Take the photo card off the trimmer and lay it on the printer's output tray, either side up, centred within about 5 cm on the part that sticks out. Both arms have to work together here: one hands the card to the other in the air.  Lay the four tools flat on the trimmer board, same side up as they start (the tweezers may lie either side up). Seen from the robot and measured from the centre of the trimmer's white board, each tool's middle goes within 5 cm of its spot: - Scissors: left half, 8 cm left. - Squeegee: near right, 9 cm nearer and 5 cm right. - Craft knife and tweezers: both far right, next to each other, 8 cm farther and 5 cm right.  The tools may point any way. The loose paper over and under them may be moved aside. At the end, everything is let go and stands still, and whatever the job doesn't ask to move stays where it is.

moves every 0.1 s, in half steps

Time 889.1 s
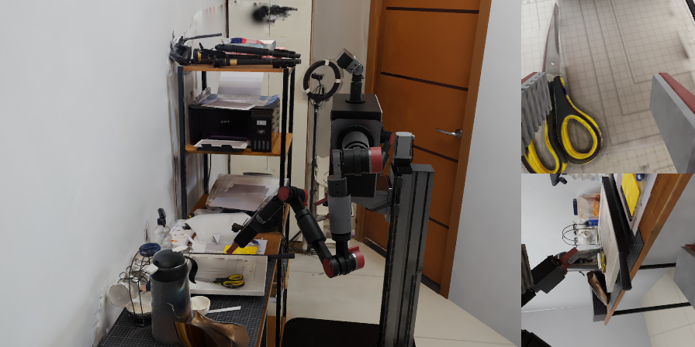C520 R558715739412518455516598508070e649657820 L475707648439576521532499595050e556690587

L545430548505520523500
L526462526504512512500e533506515
L505494505e521504517
hold
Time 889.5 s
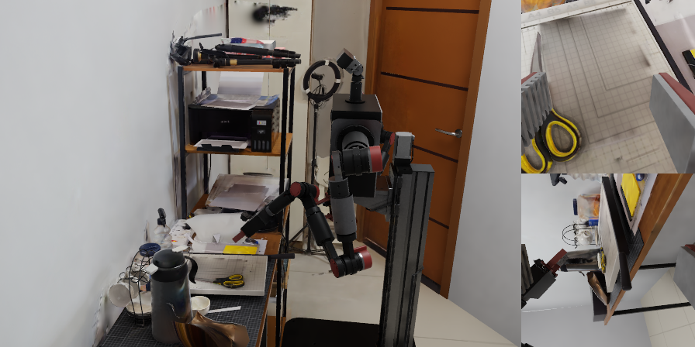C520 R558715739412518455516598508070e649657820 L480700653435571527539501592050e561691588

hold
hold
L499502504500498502500e502500502
L495510521501498504500e505502507
L490522542501500506500e508502515
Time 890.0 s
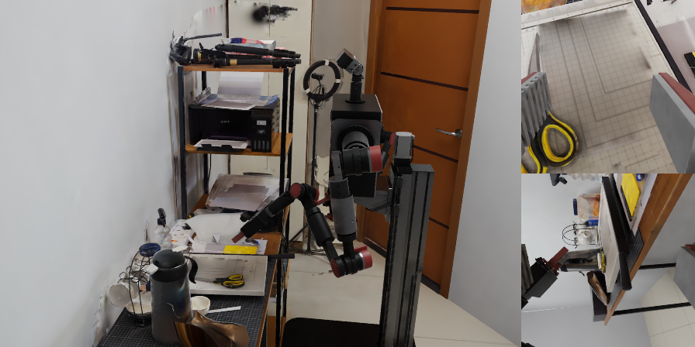C520 R558715739412518455516598508070e649657820 L479702656433570526538502592050e562691589

L491530562501502510500e511502519
L493538578502504512500e511502523
L500546595502508514500e512502529
L512550607504512514500e515502530
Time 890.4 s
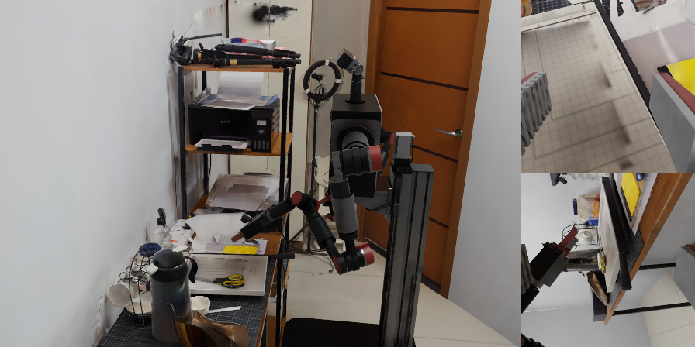C520 R558715739412518455516598508070e649657820 L478711675428563530542504591050e564692595

L527556615504518512500e515500532
L542560619505522509500e515500532
L554562619505524507500e515498532
L565560612505526505500e515498530
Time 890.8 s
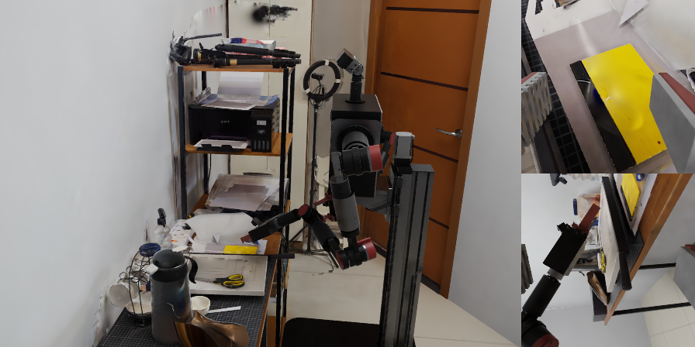C520 R558715739412518455516598508070e649657820 L488725700431557545556503583050e567691601

L571556599505526503500e512498525
L566548579504522501500e509498521
L555538557504518499500e508498515
L533522532502512500500e505498509
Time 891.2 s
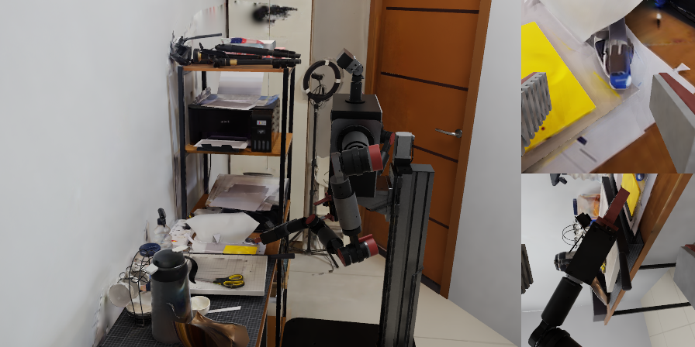C520 R558715739412518455516598508070e649657820 L501735715438555557568502573050e569691605

L512508512e501500504
hold
hold
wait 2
L493506507500498498495
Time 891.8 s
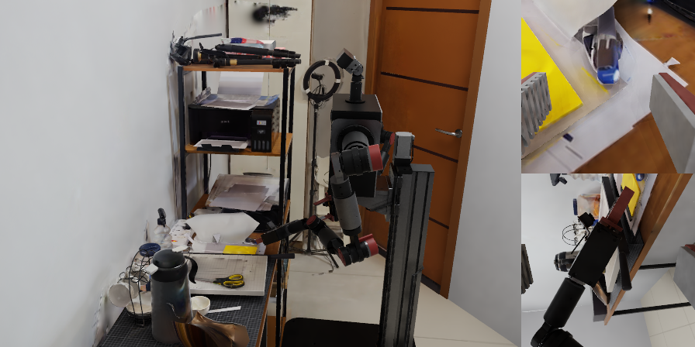C520 R558715739412518455516598508070e649657820 L502736717439555557569501572049e570691606

L486512514500498498495
L484514516e521494531
L484514516e530492536
L486512518
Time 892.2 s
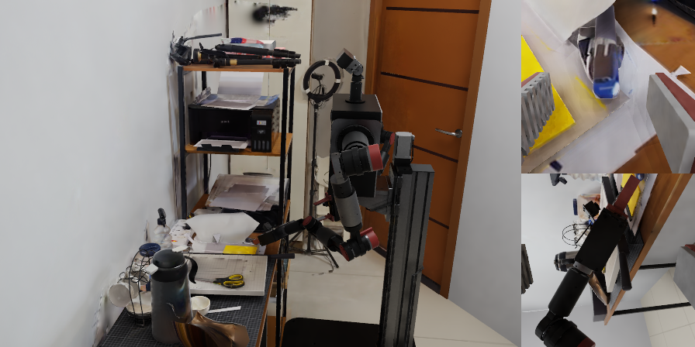C520 R558715739412518455516598508070e649657820 L499739720439555557569501573047e572690613

L486514516500500500495
L484514516500500500495e509492531
L483514519e511490535
L486512518
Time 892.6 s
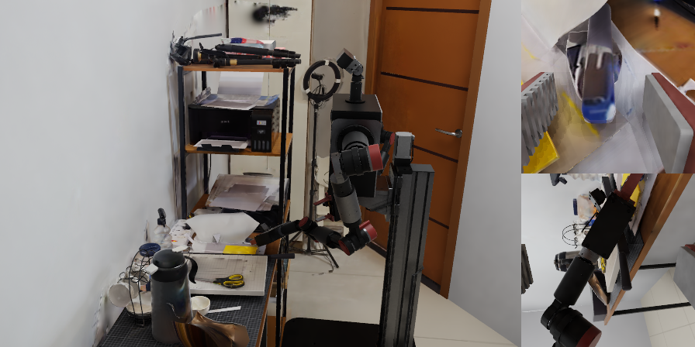C520 R558715739412518455516598508070e649657820 L495742724439555557569500573043e572688619

L484512516
L489510510
L496508503
L500506500500500500460
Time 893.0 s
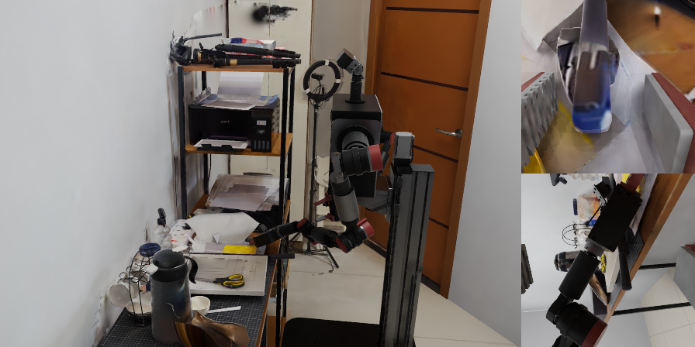C520 R558715739412518455516598508070e649657820 L494743726439555557569501573038e571687621

L500500500500500500460e509498507
L500500500500500500468e509498505
L502502500500500500480
L500502500500500500481
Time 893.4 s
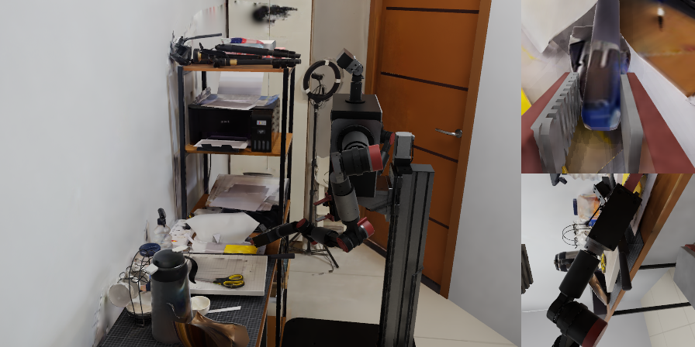C520 R558715739412518455516598508070e649657820 L493743726439555557569501573019e571687621

L500500500500500500481
L500500500500500500481
L510496499
L522490499
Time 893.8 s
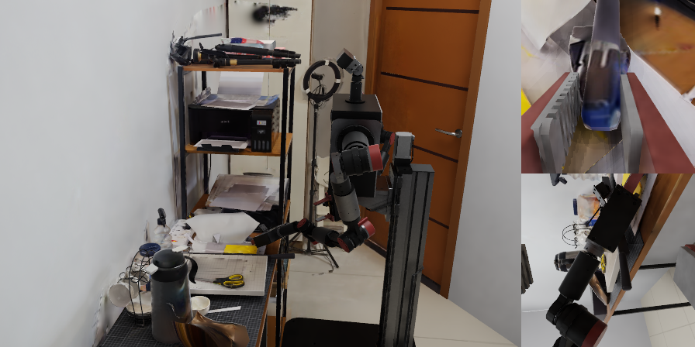C520 R558715739412518455516598508070e649657820 L495743726439555557569500573019e573687621

L526490500502500502490
L526490500
L526490498500500502490
L526490498503500504490
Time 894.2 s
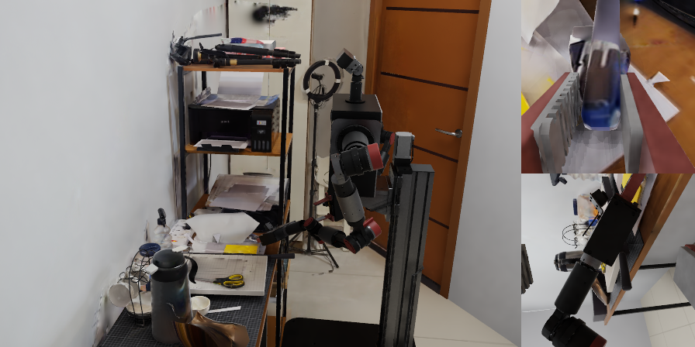C520 R558715739412518455516598508070e649657820 L500741726438553558569500573019e578687620

L526490498e536494501
L518494499e533494505
L518492499
L522490499502500502490
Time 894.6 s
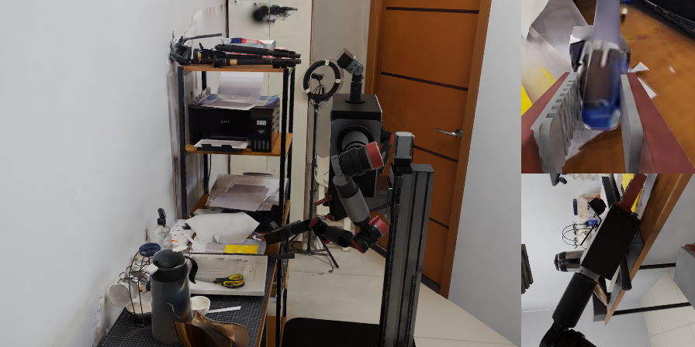C520 R558715739412518455516598508070e649657820 L505739725438552558569501573019e583687619

L526490500
L526488500501500504490
L526488500
L526490498502502502490e534490499
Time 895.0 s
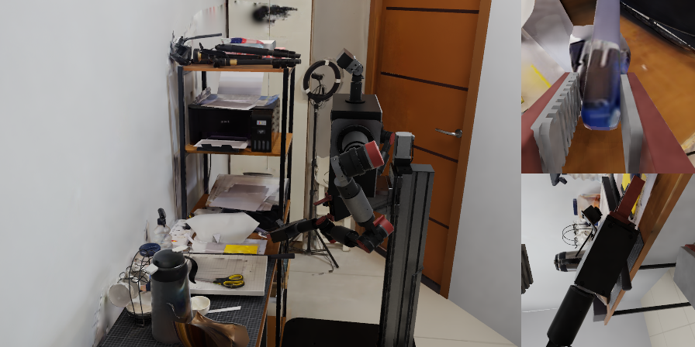C520 R558715739412518455516598508070e649657820 L511736726437550559569501573019e588686618

L524490499e536490501
L518494499502500502490
L515462492505492507490
L520428485508484513490
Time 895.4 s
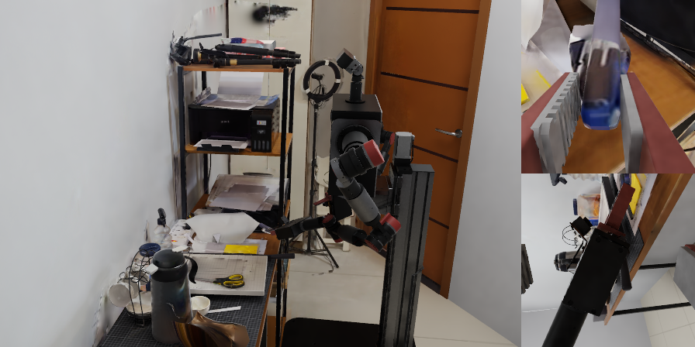C520 R558715739412518455516598508070e649657820 L515729725433545559566501575019e595684617

L502418475510482513490
L479416467510484513490e542484496
L463422457510492511490e541486490
L454432450507502509490
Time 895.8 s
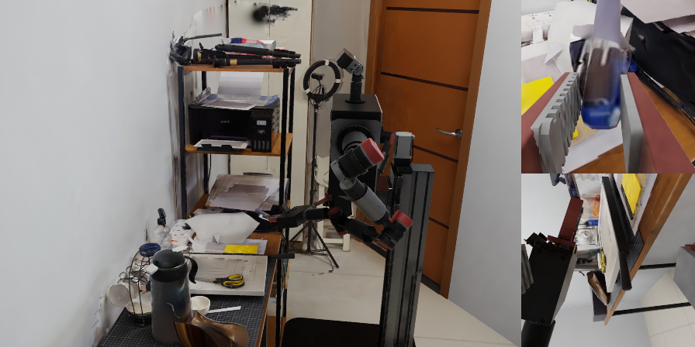C520 R558715739412518455516598508070e649657820 L509711717424534556559500581019e603682614

L450434449507504509490
L450434449507502509490
L472464472505502505490
L495494495e508496503
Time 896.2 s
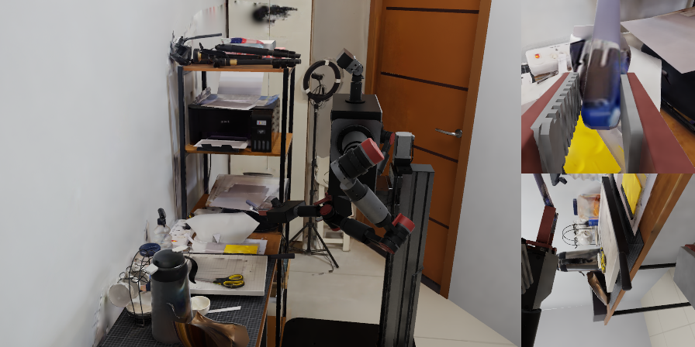C520 R558715739412518455516598508070e649657820 L502701709424528558561501579019e603682610

Le509494509
hold
hold
hold
L494504499500498498490e497500505
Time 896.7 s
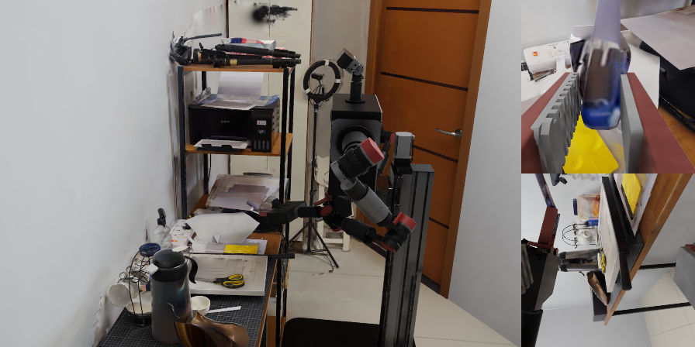C520 R558715739412518455516598508070e649657820 L502702709424528558561500579019e604682611

L478514499499496496490e481506509
L460528502499494492490e462514514
L439538501498490488490e440520521
L421544501496488486490e423522525
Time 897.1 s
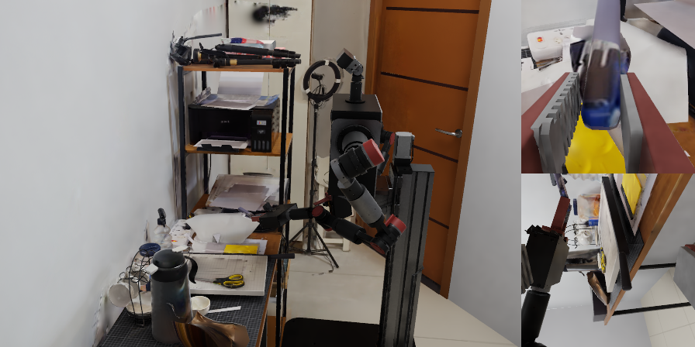C520 R558715739412518455516598508070e649657820 L492709709423535553556497583019e594685614

L407550501495488482490e410518531
L399552501495486479490e398512535
L397548499495484477490e388506537
L397542499494484475490e382496537
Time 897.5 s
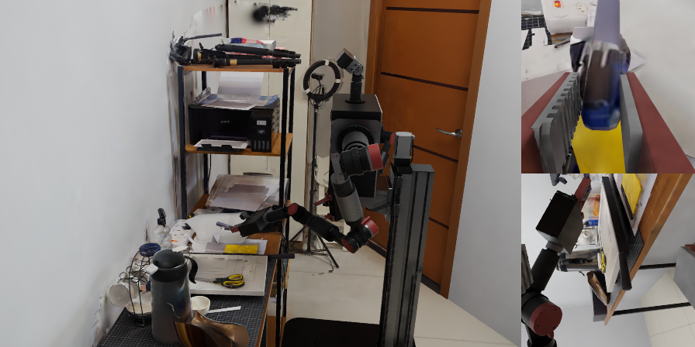C520 R558715739412518455516598508070e649657820 L471721708425551543545492589019e572687622

L401536498494484473490e380484540
L411524499492486471490e382472539
L423514499492488471490e388462539
L436502501492490471490e396456535
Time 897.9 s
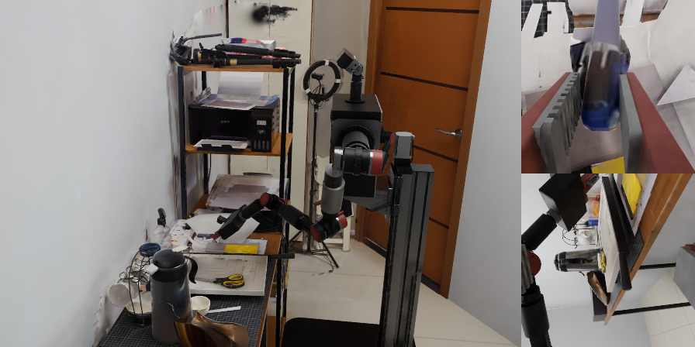C520 R558715739412518455516598508070e649657820 L453728708435570531533489594019e548681630

L449494499492492473490e406450532
L464486501494492475490e421450528
L476482501495494477490e435450526
L482480503495496482490e448456520
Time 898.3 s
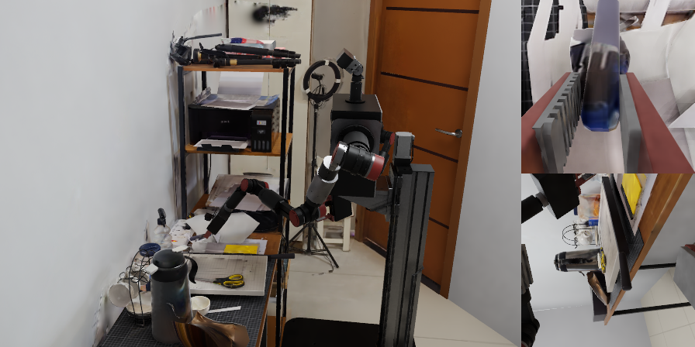C520 R558715739412518455516598508070e649657820 L446726707448582524526489596019e532671635

L490484503496498488490e466468513
L496488503499498492490e481480509
L498494502e492492503
hold
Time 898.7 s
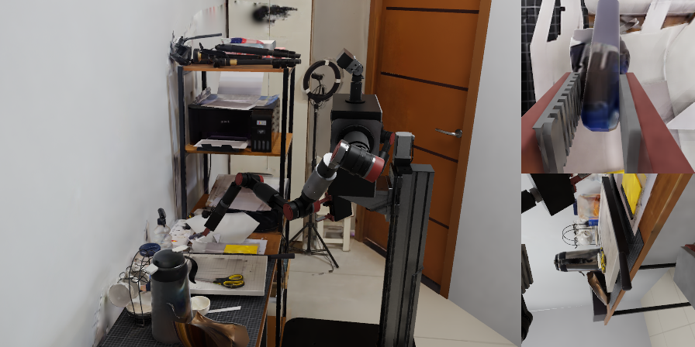C520 R558715739412518455516598508070e649657820 L445724708452585522525488596019e527667637

hold
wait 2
L496512501
L490522503
L489524506
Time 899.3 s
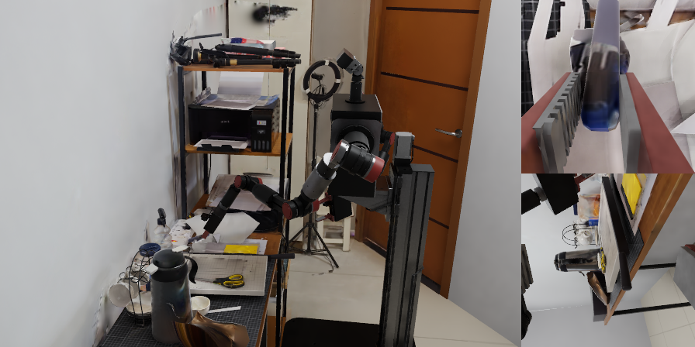C520 R558715739412518455516598508070e649657820 L444727708452585522524489596018e526666637

L488522504
L488522504
L488524504e479486495
L492514501e481492493
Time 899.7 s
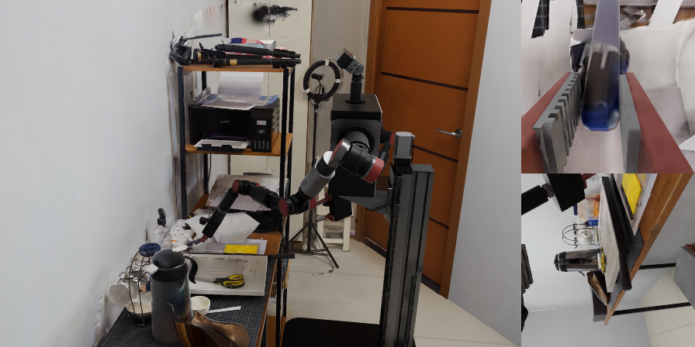C520 R558715739412518455516598508070e649657820 L442732709453585523524488596018e524663638

L496512503
L498524500
L500522500
L500508500
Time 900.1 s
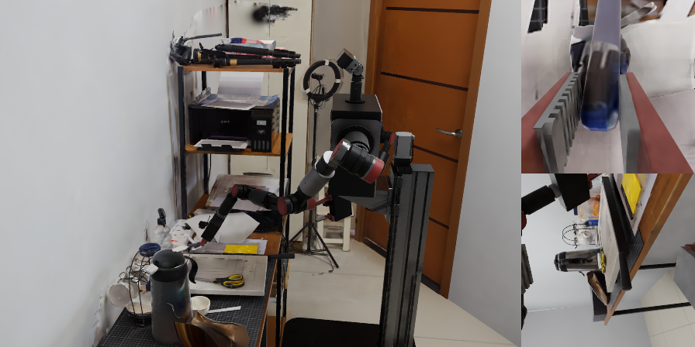C520 R558715739412518455516598508070e649657820 L441736709452585522524488596018e523663637

hold
L510502497
L521500493
L527502490
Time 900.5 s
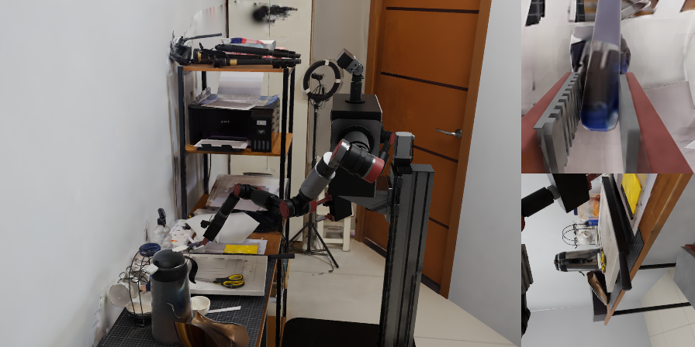C520 R558715739412518455516598508070e649657820 L444735709452585523524487596018e525665636

L519504491
L519504493e503516479
L525502490e507522477
L527502488
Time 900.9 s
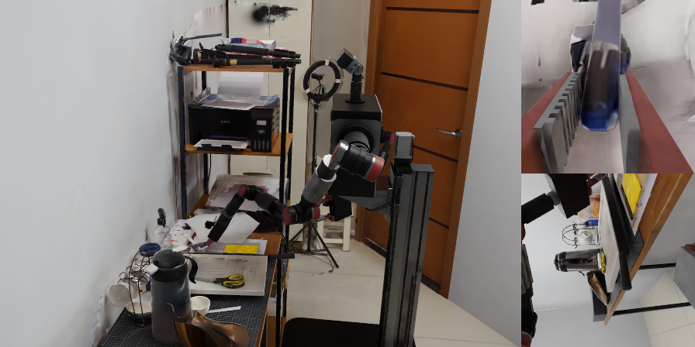C520 R558715739412518455516598508070e649657820 L449735707452585523524487596018e527669632

L519502493
L508504497
hold
L500466498
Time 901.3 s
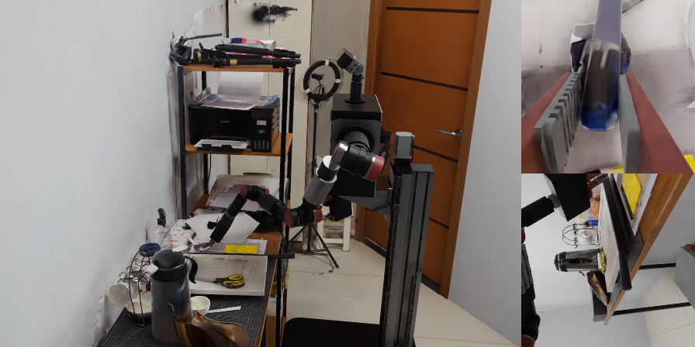C520 R558715739412518455516598508070e649657820 L450734706452585523524488596018e529672630

L499430496
L505428467500504514490
L511434438500508526490
L517448423498506525490
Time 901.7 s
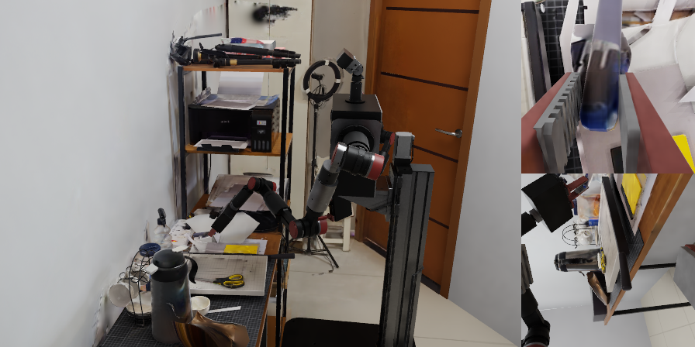C520 R558715739412518455516598508070e649657820 L452719697443578525529491595018e532678622

L513444425500506526490
L508470458500504516490
L502498488e514508496
Le509502507
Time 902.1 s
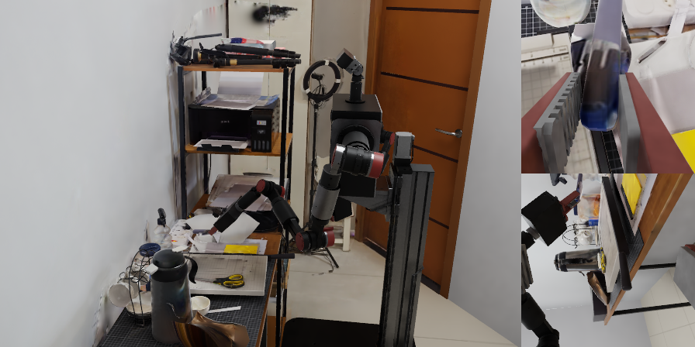C520 R558715739412518455516598508070e649657820 L453713689436573526532495595018e536683613

hold
hold
hold
L501508492500502502490
L502516484499502504490
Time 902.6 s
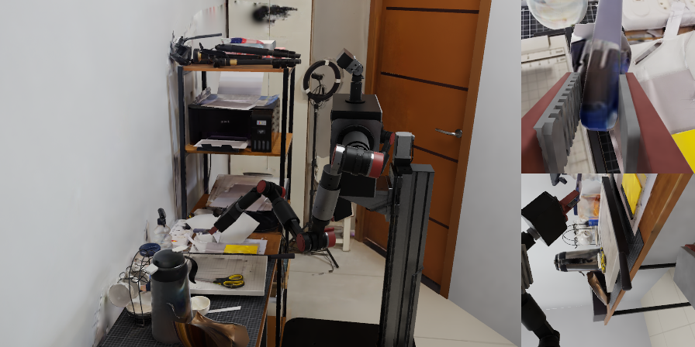C520 R558715739412518455516598508070e649657820 L453714689435572527533494594018e538684612

L501520480499500504490
L501518480501500504490e530514485
L501518480501502506490e532514485
L503520479501502506490
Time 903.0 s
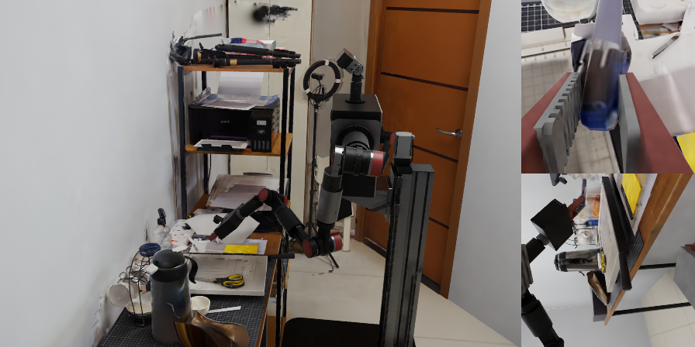C520 R558715739412518455516598508070e649657820 L453718684433569527534496594018e542686608

L502514486
L500514486498500502490
L499516482499500504490
L503518481501502506490e526510484
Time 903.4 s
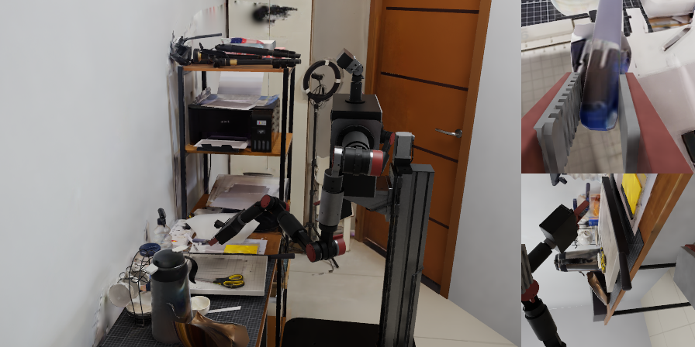C520 R558715739412518455516598508070e649657820 L453721681431567527535497594018e545688604

L503520479e528510484
L503522479501500504490
L501520480499502504490
L501520480499502504490
